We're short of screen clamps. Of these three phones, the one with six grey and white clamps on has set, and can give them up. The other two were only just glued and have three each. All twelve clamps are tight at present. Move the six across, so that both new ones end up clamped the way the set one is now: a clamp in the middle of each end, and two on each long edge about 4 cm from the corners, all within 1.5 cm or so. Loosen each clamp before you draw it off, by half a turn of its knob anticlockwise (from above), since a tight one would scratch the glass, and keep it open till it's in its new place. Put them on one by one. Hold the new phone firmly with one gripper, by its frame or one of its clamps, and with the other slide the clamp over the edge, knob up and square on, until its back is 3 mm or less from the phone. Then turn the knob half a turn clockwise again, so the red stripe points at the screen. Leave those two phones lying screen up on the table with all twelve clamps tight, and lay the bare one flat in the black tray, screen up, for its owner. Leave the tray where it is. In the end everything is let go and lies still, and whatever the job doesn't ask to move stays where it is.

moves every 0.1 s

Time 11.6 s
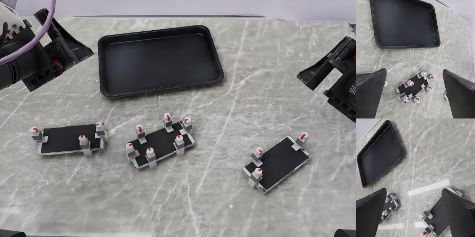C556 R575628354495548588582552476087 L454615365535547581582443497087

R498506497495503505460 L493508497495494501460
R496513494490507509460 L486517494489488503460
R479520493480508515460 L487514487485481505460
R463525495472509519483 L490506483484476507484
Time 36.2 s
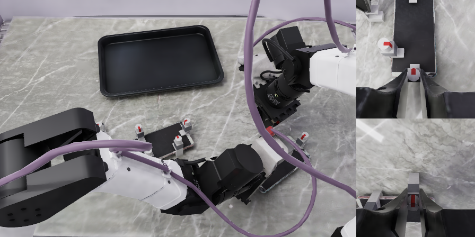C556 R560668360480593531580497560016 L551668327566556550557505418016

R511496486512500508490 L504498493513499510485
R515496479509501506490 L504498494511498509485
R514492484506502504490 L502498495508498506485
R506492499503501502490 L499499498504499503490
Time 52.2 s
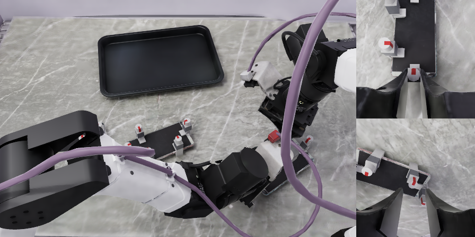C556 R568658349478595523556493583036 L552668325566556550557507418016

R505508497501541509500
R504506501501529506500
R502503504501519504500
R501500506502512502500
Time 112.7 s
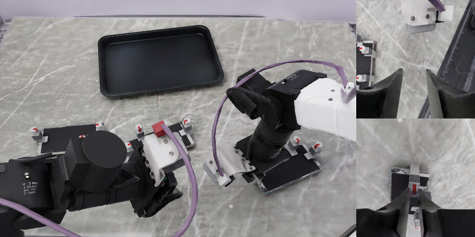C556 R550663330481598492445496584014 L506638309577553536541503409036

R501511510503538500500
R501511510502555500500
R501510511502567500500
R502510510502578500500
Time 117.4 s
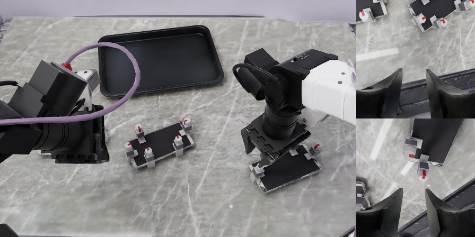C556 R546656331516598510558499419036 L467641328522589540597480490036

R474494499498495498500 L452501501479459505500
R469496499498495498500 L452498503481458505500
R464496501499495499500 L453498504482458505500
R463498499498496498500 L453498502481457505500
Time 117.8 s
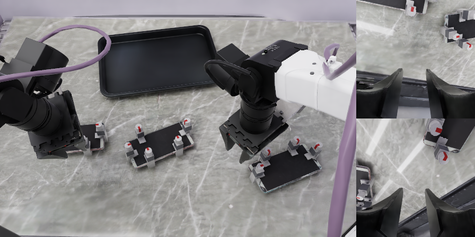C556 R535654332515598511564499423036 L453642333506596529593484534036

R464499498497497497500 L453498500481456505500
R452499499496497497500 L451497506481456504500
R439498500496496496500 L449496511482457504500
R424498505498495498500 L461495507486469504500
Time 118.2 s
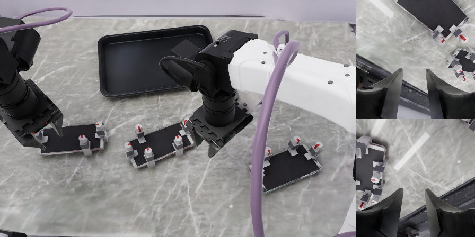C556 R517653335515598510569497428036 L438643340495599513569494572036

R418500507499496498500 L474495500490480504500
R429503507500498500500 L489495491493491503500
R441506508500499500500 L495493489495496503500
R470508502 L496494490496497503500
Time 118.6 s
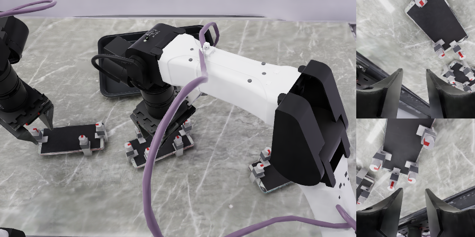C556 R493653339511598513573501431036 L434644342493599510561496579036

R488506499499501497500 L496494490496498503500
R502505495498501496500 L496494490496498503500
R505502495499501497500 L496494490496499503500
R503502496 L497495491496499502500
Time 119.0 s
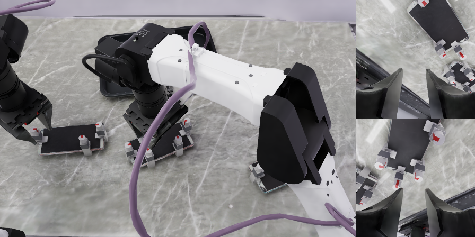C556 R490654340512598513572500431036 L434643341492599509560498580036

R503503496 L497497492496499502500
R502503496 L498499494497499501500
R502503496 L499500496
R503503496
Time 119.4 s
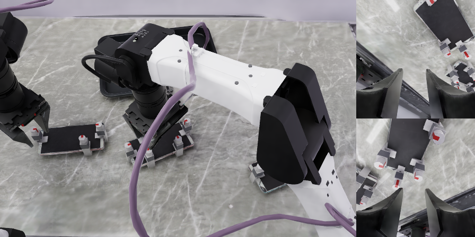C556 R489654340512598513572500431036 L433642340490599506559501580036

R503503497
R504503498
R503502499
R503501500
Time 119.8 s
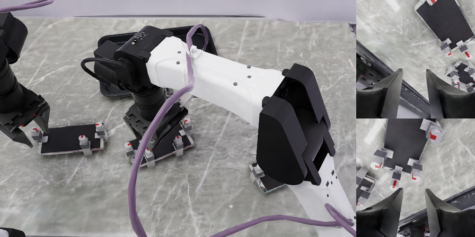C556 R490655339513598512572499430036 L433642339490599505559501580036

hold
hold
hold
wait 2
R497505502
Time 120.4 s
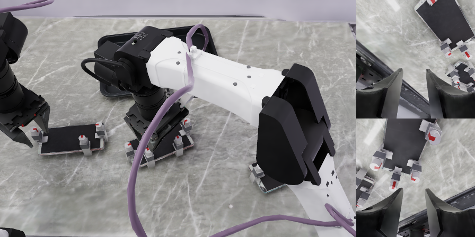C556 R490655339514598512572498430036 L433642339490599505559502580036

R494510502501499501500
R496517501500499500500
R497525499500499499500
R497523499500499499500
R496519501500499499500
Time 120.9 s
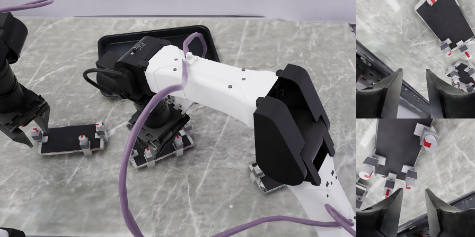C556 R491660338516598511572496431036 L433642339490599505559502580036

R494512503
R495508503
R495506503
R495505503
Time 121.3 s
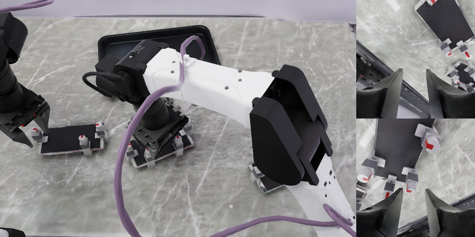C556 R491661338517598511572495431036 L433642339490599505559502580036

R496505502
R496505502
R496504502
R497504501
R499502501
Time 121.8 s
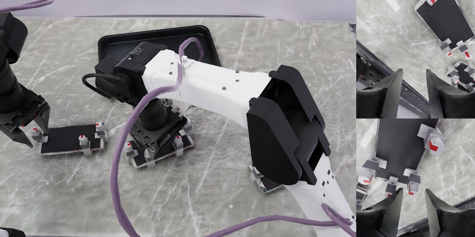C556 R490663338516598511572496431036 L433642339490599505559502580036

hold
R499498500
R500498500
R500498500
R500498500
R500498500
R500498500
R500498500
R500498500
R499497500500500501473
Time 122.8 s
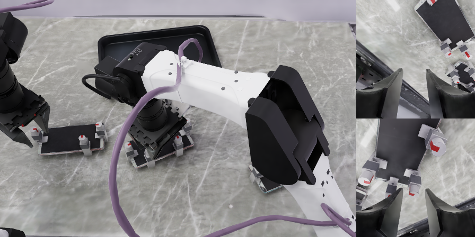C556 R490663339516598511572496431032 L433642339490599505559502580036

R499497500501499501473
R497499501501494502480
R496501502501490502495
R497505501501476501500
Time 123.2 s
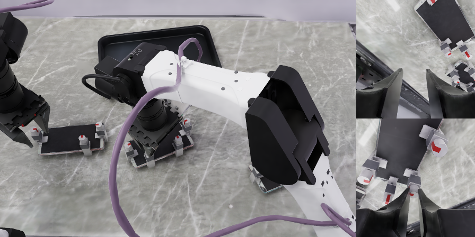C556 R490663339516598512576496435014 L433642339490599505559501580036

R498509500500464500500
R497509501500447500504
R496508501501434500500
R496508500501423499500
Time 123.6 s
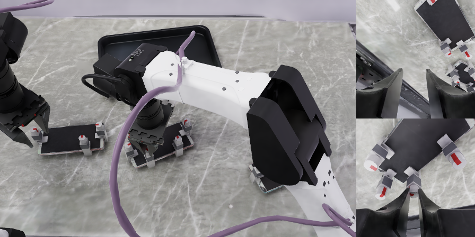C556 R490663339508598518597496475014 L433642339491599505559501580036

R496508500501416499500
R496508498501412499500
R497508498501409499500
R498508496501408499500
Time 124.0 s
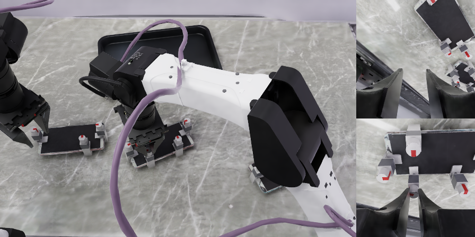C556 R490663339493598519586496551014 L433642339491599505559501580036

R499509495500407498500
R500509494500407498500
R502509494500407498500
R503509493500409498500
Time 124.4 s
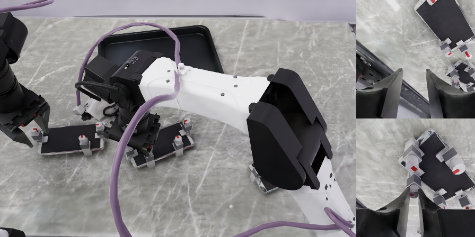C556 R490663340481598508519496598014 L433642339491599505559501580036

R504509493500410498500
R505509494500418498500
R505509494499425499500
R506509494498442498500
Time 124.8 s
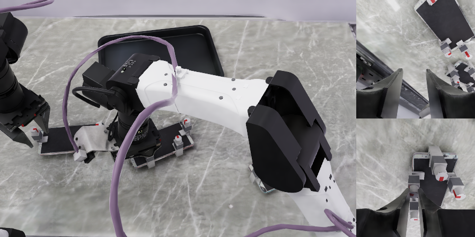C556 R489663340482598495447495585014 L433642339491599505559501580036

R507509494497456498500
R505506495497472498500
R505503496496484499500
R503500497497492499500
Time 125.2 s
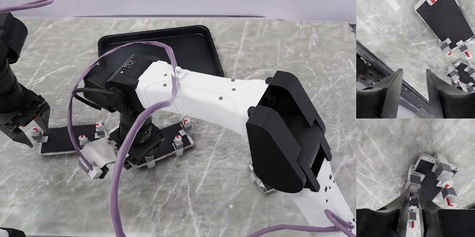C556 R489663340485598490426495567014 L433642339491599505559501580036

R501497498497496500500
R500497498497497500527
R501497498497498500527
R499497499497499501522
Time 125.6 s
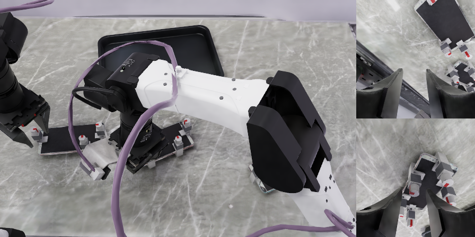C556 R489663339486598489424496565039 L433642339491599505559501580036

hold
R499500499
R498500499
R498500499
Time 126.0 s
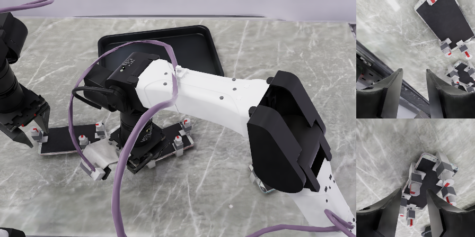C556 R490662339486598489423496564040 L433642339491599505559501580036

R498500498
R500502498
R503501498498502499500
R504500499499504498500
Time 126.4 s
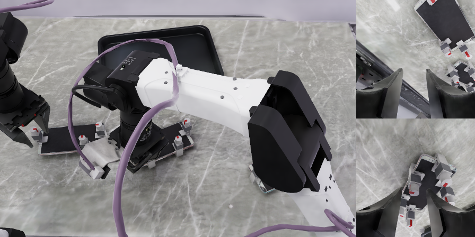C556 R489662339485598488423496564040 L433642339491599505559501580036

R498491507504512501500
R490483515509521505500
R486473519516536512500
R484465520522548518500
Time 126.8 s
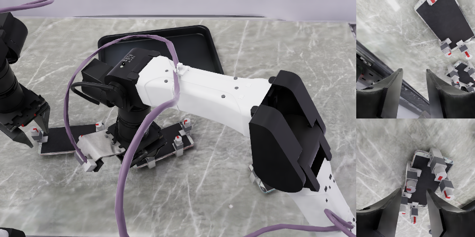C556 R489661341482598495436492576040 L433642339491599505559501580036

R486461514524560526500 L502500500499501500500
R487453510526567534500 L504500500499502500500
R484454506524571543500 L515497506500507500500
R482458508523573551500 L527494512501512500500
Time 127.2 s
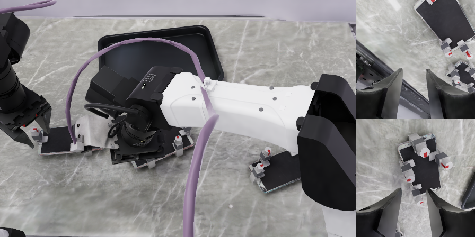C556 R491655339472593524480470593040 L434643339491599504560502580036

R480463511518574560500 L546492523503519499500
R479464513516573567500 L558492530504522499500
R483473511513567570494 L572501537505524499500
R487480507512561571494 L582508541506524498500
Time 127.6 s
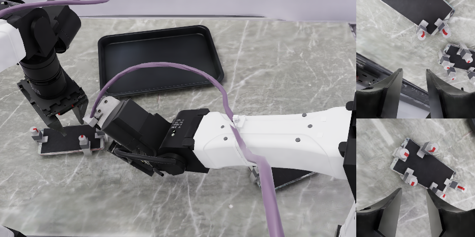C556 R492657336463570561557465574037 L454642347492599507579502561036

R496496502509548558500 L582523541506522497500
R502507499507538547500 L579534540506518497500
R499498502507526535500 L561541529503513498500
R497490505507519527500 L549543521501510499500
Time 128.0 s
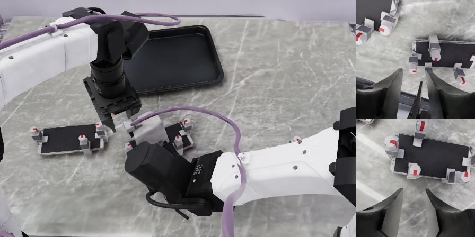C556 R495667332465556575585485551035 L476655355493600507590504544036

R492482507507513520500 L532529515502506499500
R493481507506510515500 L521515512503503498500
R497485504505507511500 L514503511504501498500
R499488503505506509500 L511503508503501498500
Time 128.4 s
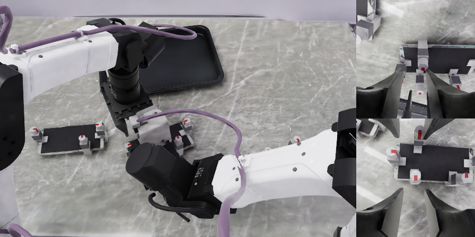C556 R493665333464552578588492546035 L481661356493600506591504540036

R499488503505506508500 L509503507503501499500
R499489503505505507500 L507500506503500499500
R499489503505505506500 L506498505503500499500
R499490503504504505500 L506498504503500499500
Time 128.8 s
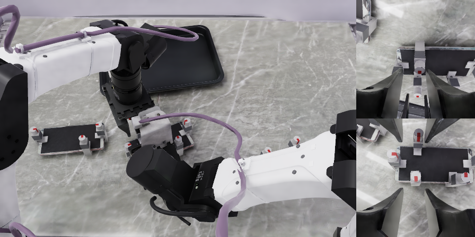C556 R493664333465548580590494543035 L482662357493600507592503540036

R500492503502503504500 L505498504
R500494502 L503498504
R500496501 L501498503
R501497500 L500498503
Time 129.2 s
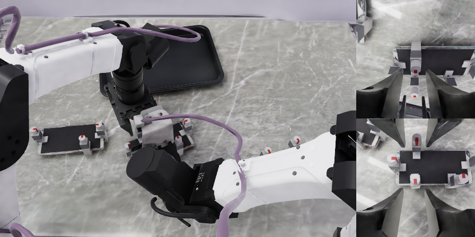C556 R493663333465546582591496541035 L483662357494600508592502540036

R501498500 L499498502
L499498502
hold
R500502499
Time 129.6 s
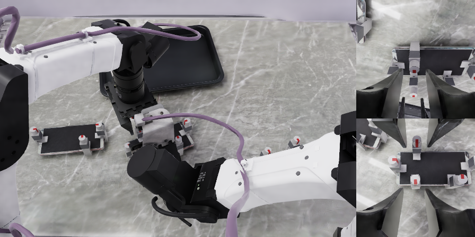C556 R493662333465545582591497541035 L483661358495599509592501540036

R500502499
R500502499
R500502499
R500502499
R500502499
hold
R495502502501497501500 L501504502501500499500
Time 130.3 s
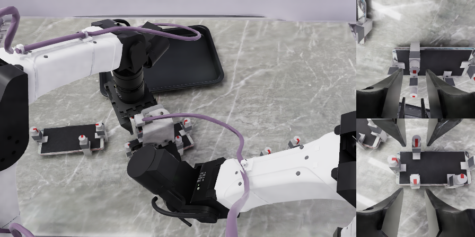C556 R493662333465545582591496541035 L483661358494599509592502540036

R490502504501495503500 L503507505502500498500
R490508508501494503500 L503514505
R492515512501495502500 L501520503500501499500
R496523515501496500500 L498525498
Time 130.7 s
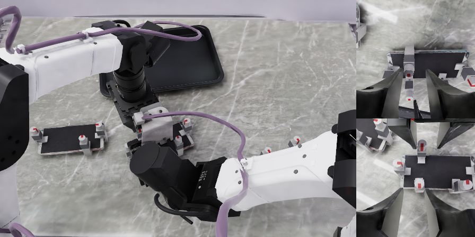C556 R491663335461544581590499544035 L484662360496599512592498540036

R497528514500497498500 L495528495497500502500
R498523511500497497500 L495525494496500502500
R497517509 L495520495497500502500
R497510506 L496515495497501501500
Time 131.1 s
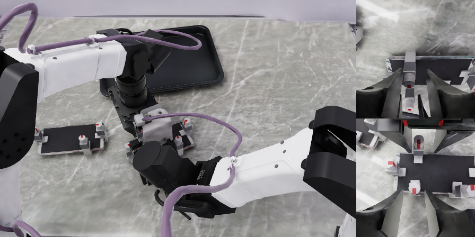C556 R491668337460545580589498545035 L484667360495599511592500540036

R497508505 L496512495
R498508504 L496510495
R499508504 L496510494
R500508504 L496510494497501501500
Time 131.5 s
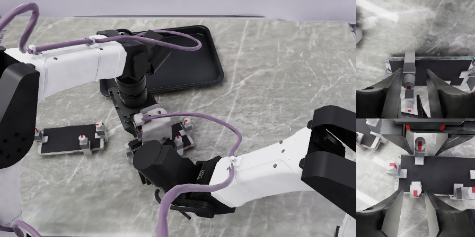C556 R491668338459545580589498546035 L484667360495599511592500540036

R500508503 L496510494497501501500
R500508503 L497509494
R500505502 L498507496
L499503498
